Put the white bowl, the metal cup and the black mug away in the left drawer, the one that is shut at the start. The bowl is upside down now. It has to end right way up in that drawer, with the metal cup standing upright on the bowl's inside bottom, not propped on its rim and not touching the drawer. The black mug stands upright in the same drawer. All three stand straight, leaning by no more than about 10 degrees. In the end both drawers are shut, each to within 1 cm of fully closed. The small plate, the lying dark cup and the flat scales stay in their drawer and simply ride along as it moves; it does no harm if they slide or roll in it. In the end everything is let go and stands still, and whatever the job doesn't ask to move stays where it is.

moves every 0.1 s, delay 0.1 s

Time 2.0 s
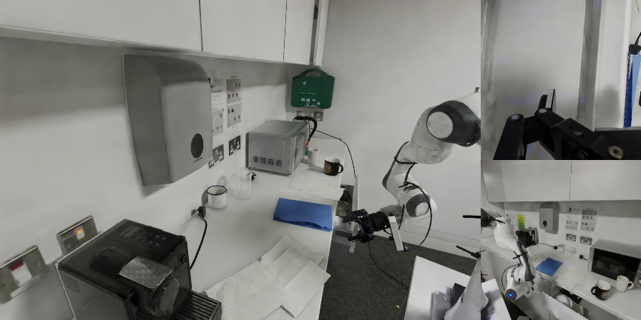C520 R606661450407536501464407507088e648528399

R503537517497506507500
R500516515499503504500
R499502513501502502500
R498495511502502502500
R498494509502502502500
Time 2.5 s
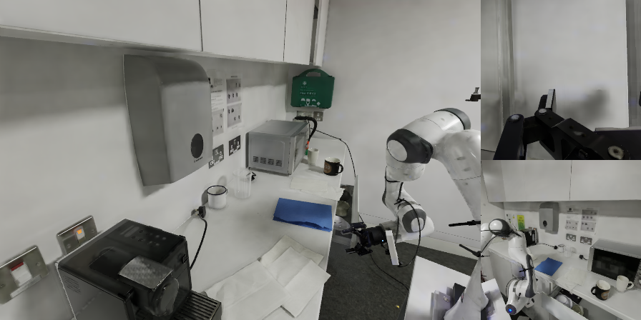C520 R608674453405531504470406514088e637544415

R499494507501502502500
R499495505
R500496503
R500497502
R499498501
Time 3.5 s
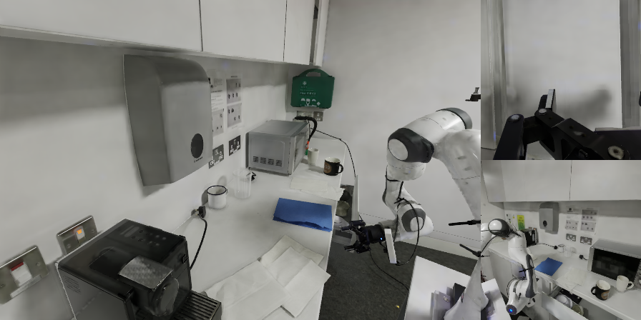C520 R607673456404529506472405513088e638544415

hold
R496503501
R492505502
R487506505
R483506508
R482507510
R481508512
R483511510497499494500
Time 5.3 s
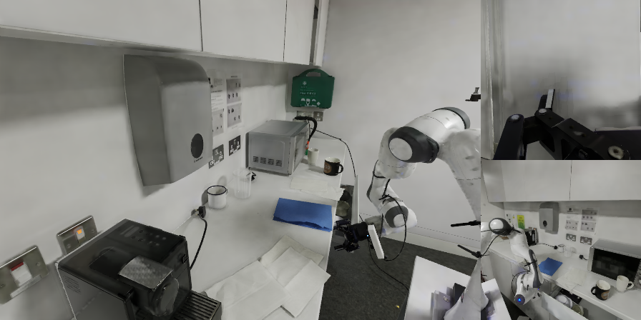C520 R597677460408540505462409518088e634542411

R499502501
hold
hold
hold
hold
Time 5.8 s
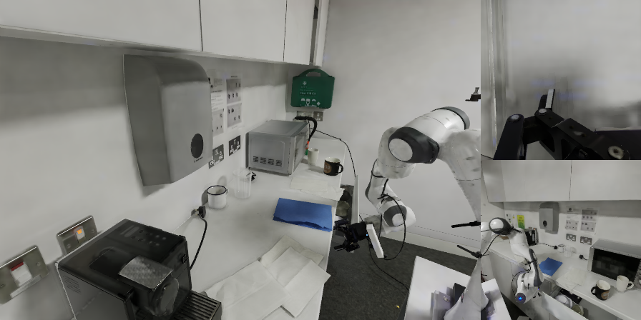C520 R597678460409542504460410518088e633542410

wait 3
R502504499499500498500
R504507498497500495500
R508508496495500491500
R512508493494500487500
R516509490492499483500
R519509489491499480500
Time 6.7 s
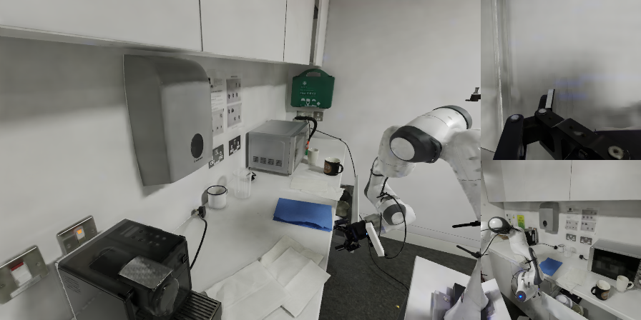C520 R598678460412547504455413522088e633540408

R525509486490498477500
R530508483489498476500
R535507480489498476500
R540507478490499477500
R549507473492499482500
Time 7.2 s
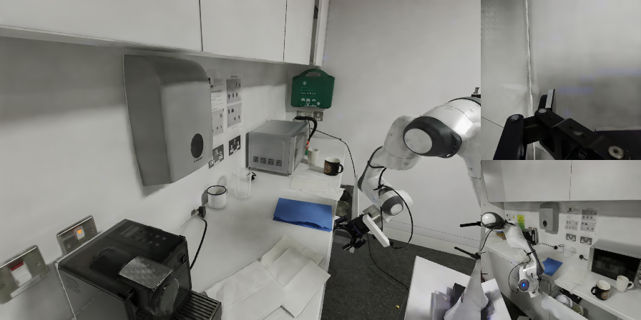C520 R603678458425566497436429530088e636533400

R557507469494499487500
R565507465496499491500
R569507463497499493500
R570506463498499494500
R569506463499498495500
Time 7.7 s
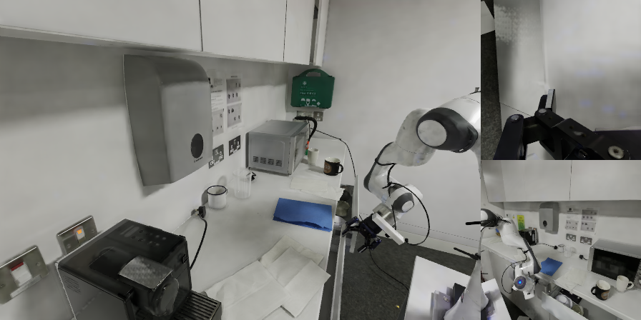C520 R617677451433574494429439535088e641528396

R568506464499498496500
R566505465499497496500
R565504466499497496500
R564504466500497496500
R559503469500497497500
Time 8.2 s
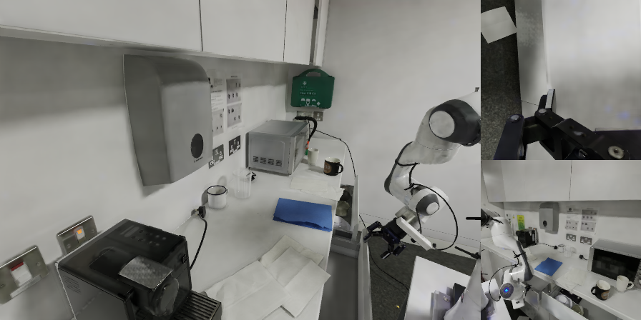C520 R637677442435575493428441536088e650525395

R554502471500498497500
R547500474500498497500
R540499478501498498500
R528499483501497498500
R518499488502497499500
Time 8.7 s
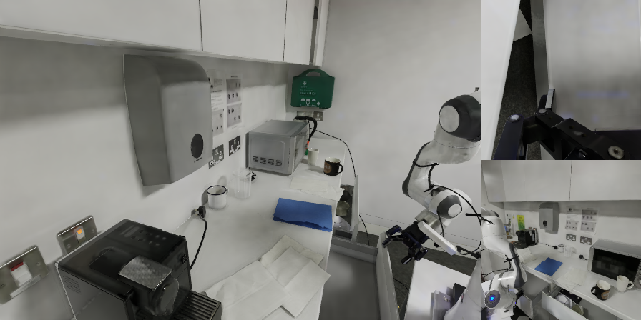C520 R652677435436577492427443537088e657523395

R511499492502497499500
R507499493501497500500
R507499493501496500500
R507499493501496500500
R506500493501497500500
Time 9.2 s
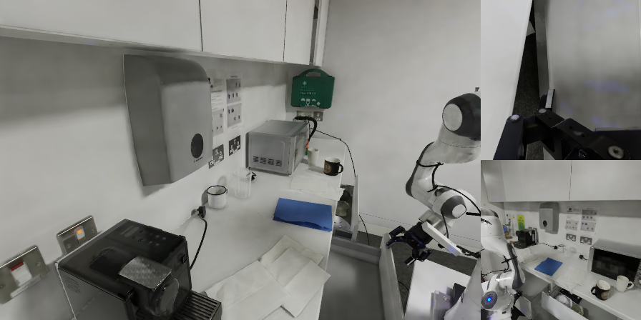C520 R654677434437577492426443536088e659522394

R505500494
R503501495
R501501496
R499501497
R498501497
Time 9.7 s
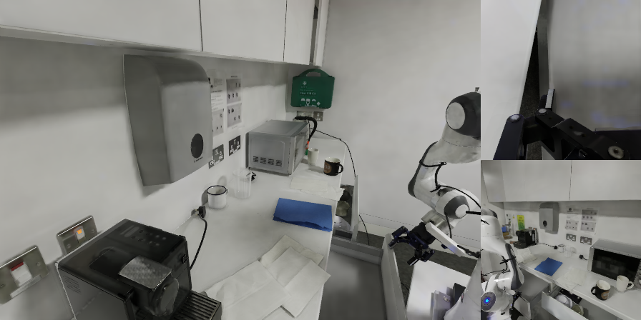C520 R656676434437577492425443534088e661522394

R498501498
R498501498
R498501498
R499501499
R499501499
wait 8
R500492505
R501484509
R512476521
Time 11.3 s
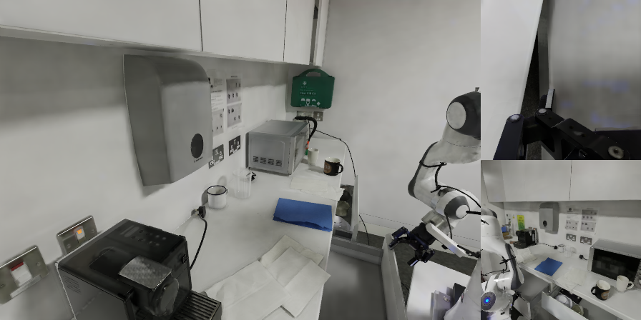C520 R656676433437577491425443534088e662522393

R521468535
R528469560502503502500
R531473579502504503500
R527479587500503503500
R525488588
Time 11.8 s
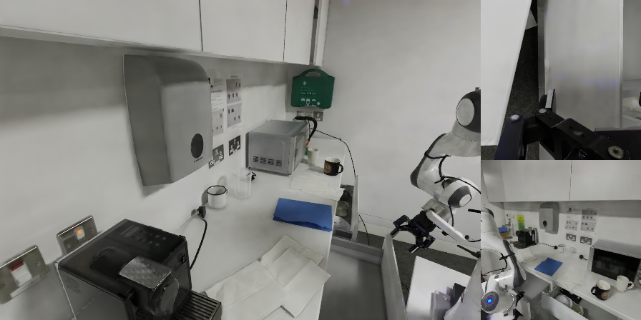C520 R663668446438578492425443532088e665521392

R505495582497501500500
R486499577497501501500
R468499572497501501500
R458497569497501502500
R454494569498502503500
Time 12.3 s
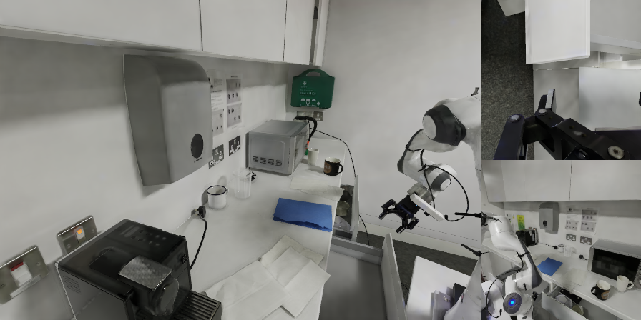C520 R662666471439579492423444532088e655529406

R453492568498502504500
R461501557498502504500
R469512545498502504500
R478524532498502504500
R484531523498502504500
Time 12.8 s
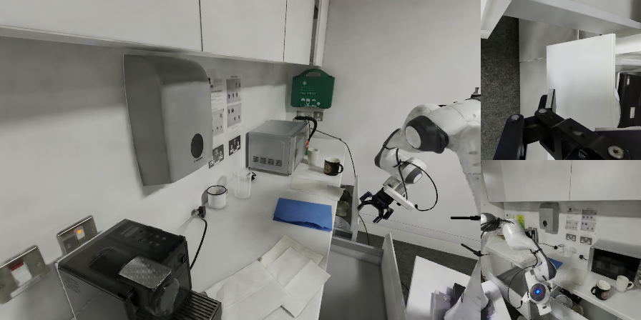C520 R647668488440579491423445532088e648536413

R494526516499502504500
R502519512500502504500
R508510509501501504500
R512504508501501505500
R520500503502501505500
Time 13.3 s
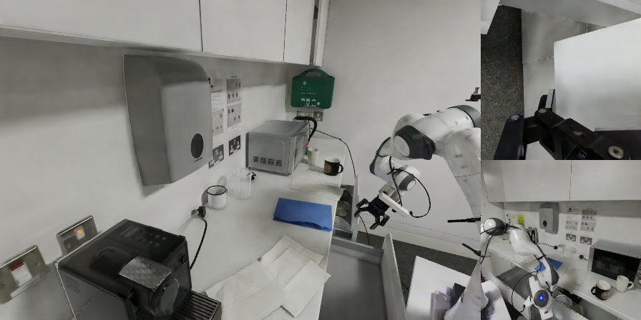C520 R647677489440579490423446534088e646543419

R531501498501502504500
R541501493501502504500
R550501489501502503500
R556501486
R559501484
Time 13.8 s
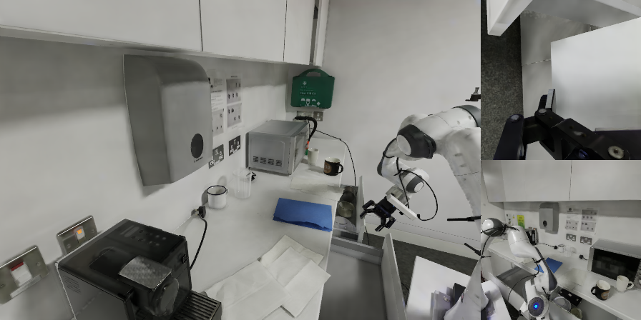C520 R654678486437577490425443534088e649543420

R555500486
R550500488
R542498491
R535496492
R524496496
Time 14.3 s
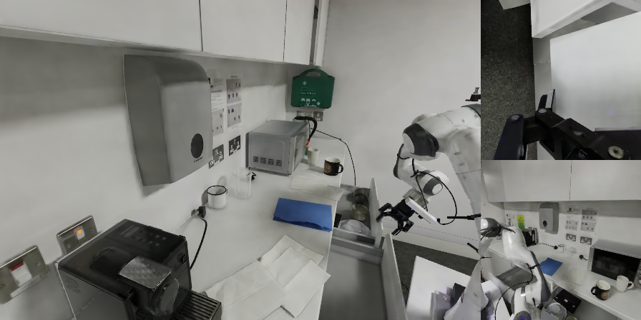C520 R670678480437577491425443535088e655542422

R515496500
R508496502
R505496503
R504496503
R504496503
R504496503
R504496503
R504496503
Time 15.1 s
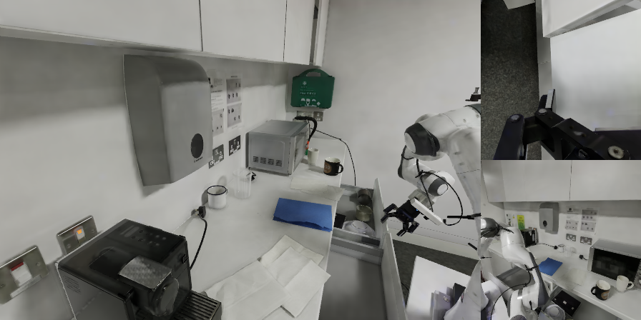C520 R674678478437577491425443535088e657542422

R503496503
R502497502
hold
hold
R497501499
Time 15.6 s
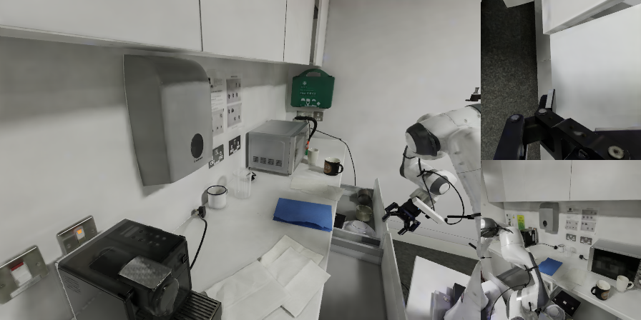C520 R675677479437577492426443534088e658542422

R497501499
R497501499
R497501499
R497501499
R497501500
R497501500
R497501500
R498501501
R498501501
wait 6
R499488505501500498500
R498475508501499497500
R498457509504492489500
R497441509508486482500
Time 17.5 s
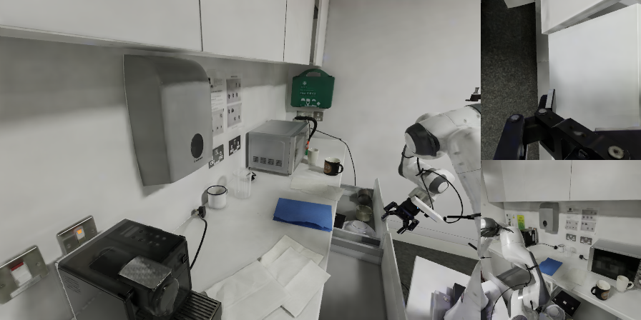C520 R674675480438578490424444532088e656541420

R489440516512481476494
R479444521514478474494
R467463528515476473495
R461481534515475471500
R461497537515476472500
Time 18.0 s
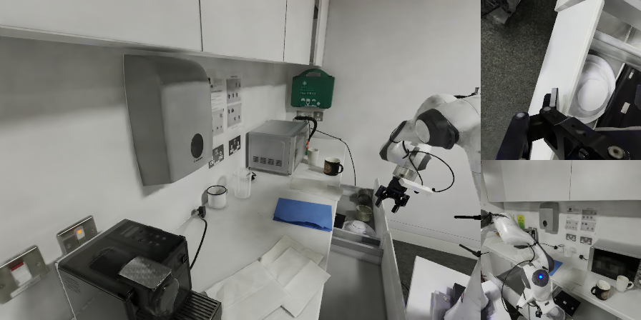C520 R669657491469594489405469502082e650531406

R463506539514476472500
R473524534510483479500
R483539530507489484500
R496556522504495490500
R504566517502498493500
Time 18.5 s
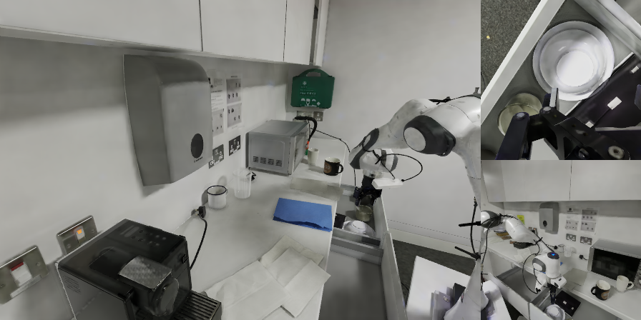C520 R653662502496600498403496475082e638534403

R507560513502500497500
R508550511
R507530510
R504514509
R502503509502500502500
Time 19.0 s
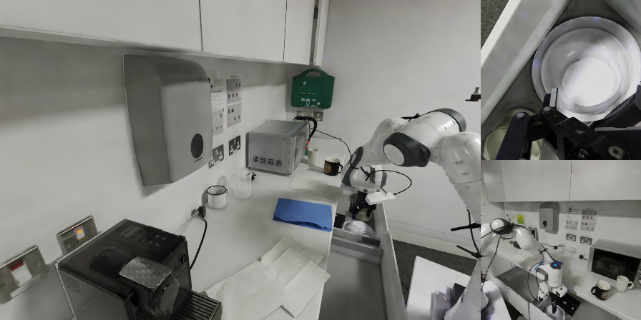C520 R654681503503600498403502474082e632545412

R501499508503500503500
R501499505502500502500
hold
hold
R498500498
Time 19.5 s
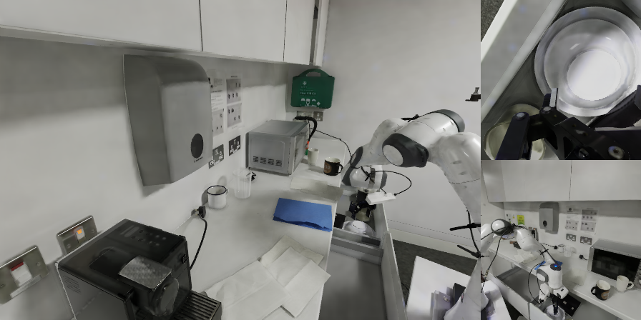C520 R655681506501600500403501474082e632546414

R498499498
R499499498
R500499498
R500499498
R500499498
R500499498
R500499498
R500509494
R500519490
R500524490
R502525492
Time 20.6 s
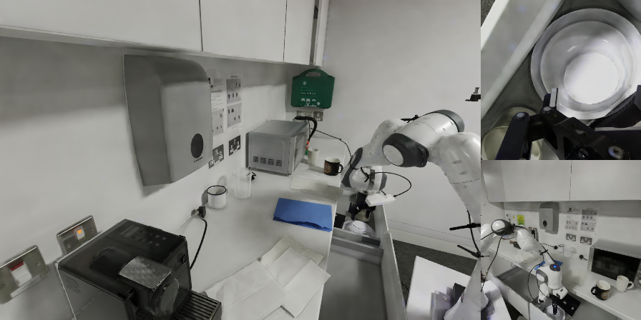C520 R654683504500600500403500474082e632546414

R504523497
R505522501
R505517502
R505513503
R504509504
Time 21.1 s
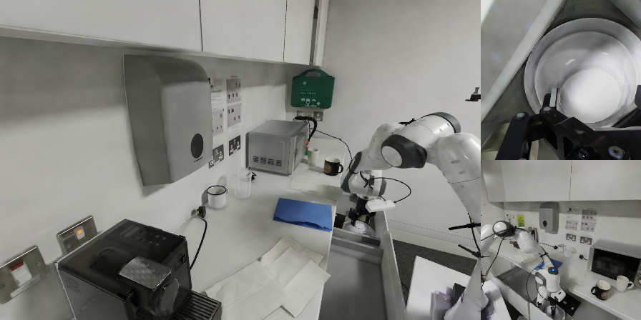C520 R654689502500600500403500475082e632548416

R503507505
R503507505
R502507505
R502506504
R501504503
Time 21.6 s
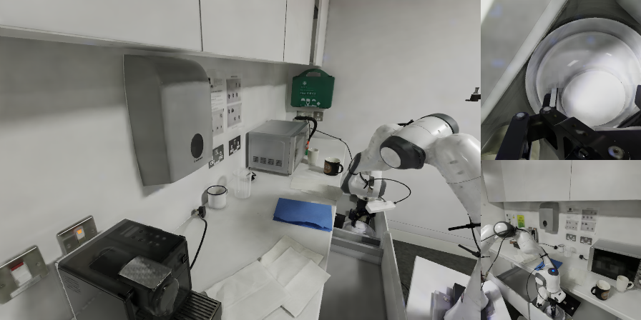C520 R654690502500600500403500474082e632549416

R500502502
hold
hold
R500498500
R500498499
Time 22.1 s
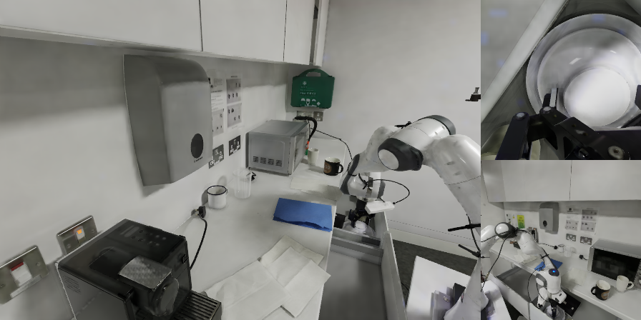C520 R654691503501600500403501474082e632550417

R500498499
R500498499
R499498499
R499498499
R499498499
R499498499500500501460
R499498499500500501460
R499498499500500501460
R501502496499500500460
R501504495499499500460
